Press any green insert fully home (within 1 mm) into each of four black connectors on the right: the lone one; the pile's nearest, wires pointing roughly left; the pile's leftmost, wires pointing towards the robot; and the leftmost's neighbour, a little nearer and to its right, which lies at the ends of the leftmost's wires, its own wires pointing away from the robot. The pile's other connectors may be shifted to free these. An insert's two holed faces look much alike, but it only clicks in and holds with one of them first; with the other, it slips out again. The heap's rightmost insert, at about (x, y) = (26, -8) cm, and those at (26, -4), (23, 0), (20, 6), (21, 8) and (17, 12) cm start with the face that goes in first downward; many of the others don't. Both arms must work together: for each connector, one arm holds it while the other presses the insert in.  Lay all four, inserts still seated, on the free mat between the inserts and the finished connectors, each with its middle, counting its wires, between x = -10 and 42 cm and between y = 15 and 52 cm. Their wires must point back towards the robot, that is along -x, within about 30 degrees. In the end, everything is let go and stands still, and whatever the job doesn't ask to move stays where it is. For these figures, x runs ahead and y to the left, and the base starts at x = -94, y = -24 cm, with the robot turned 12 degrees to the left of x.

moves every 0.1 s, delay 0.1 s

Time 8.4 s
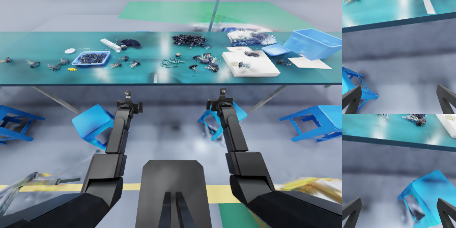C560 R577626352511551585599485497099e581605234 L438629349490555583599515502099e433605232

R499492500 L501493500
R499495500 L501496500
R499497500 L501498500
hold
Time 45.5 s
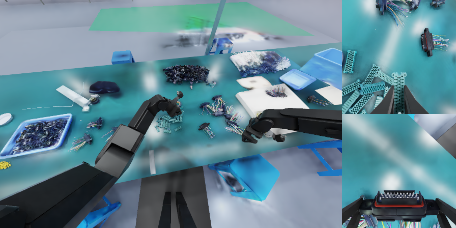C560 R614634294507599488429496430093e643527263 L520629328568573509546467417012e444600259

R465481503491529504490 L483479497495487495490
R463487505490528504490 L484478497495487495490
R461490506490528505490 L484478497495487495490e491502484
R463492502490529505490 L486477497495487495490e490501486
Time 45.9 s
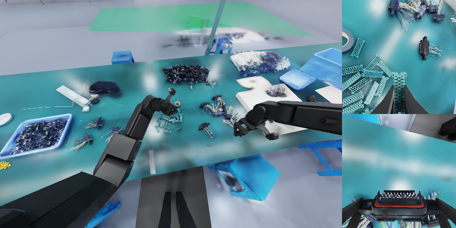C560 R601628294494596473406486470093e641527265 L514623326570570515558456432012e443603251

R466492500489529504490 L483479496496488497490
R465491502489529504490 L485479495495488496490
R463490504490529505490e496515502 L486478495495487495490
R465491504490530505490e497517499 L489476497495487494490e493500490
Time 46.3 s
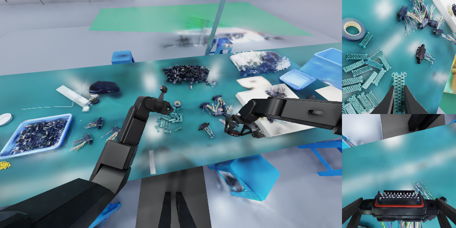C560 R588626293475589462403481518093e639532269 L507616325570568522568447448012e441605245

R466491502489531505490 L494478495495487493490e492499491
R468492504490530503490 L493483493496488497490
R464492508491530504490 L495490489495488496490
R462492510490531505490 L498492490495487496490e503502485
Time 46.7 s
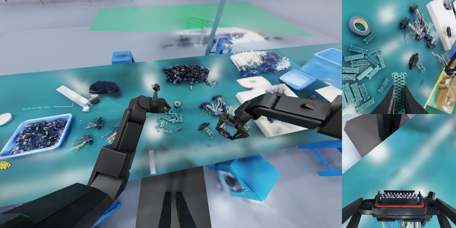C560 R574625291454581463423484562093e637540268 L503610323570565529571437468012e441606240

R450493518492532506490 L504494491495488495490e504502488
R440495526494532506490 L507495489496491496490
R431495530495531508490 L508501488496491497490
R431497530495531507490 L513503489497493497490
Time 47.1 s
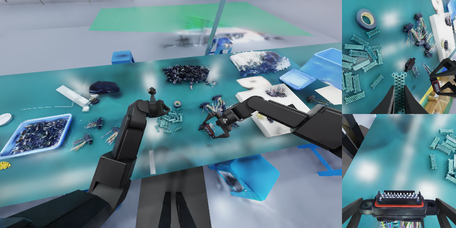C560 R552624297435573479460491591093e633555265 L503609319568563536571431486012e443607234

R434498528494531506490e471544496 L514505491499497498490e503500492
R434497525494529507490e467545494 L513508493e497499496
R445494519496522507490 L513511491
R460492512497514505490 L510514492
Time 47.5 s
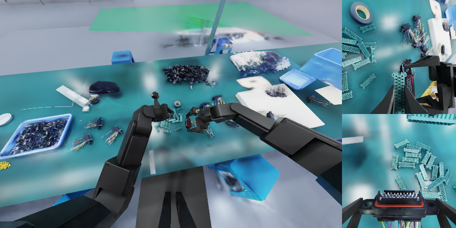C560 R525626308427568504503498600093e621573264 L508611316569561540569429490012e447608230

R483489509500508503490 L510513493
R496490506501503503490 L507513495
R502492503 L505510497
R504493505 L504508498
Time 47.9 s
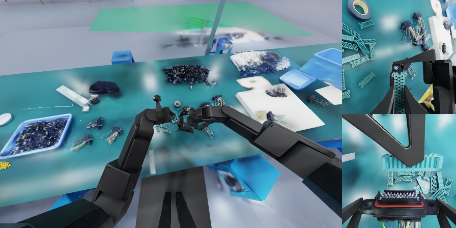C560 R518625309426566509512500599093e616579264 L510613314569561540569429490012e447608228

R504493505 L503506500
R504493505 L503506500
R503494503 L503506500
R501495502 L503505500
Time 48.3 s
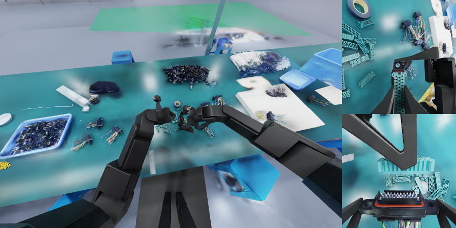C560 R518625310425566510513500599093e616579264 L510614314569561540569429490012e447608228

R502497501 L503503500
R502498501
R502498501
R502499501
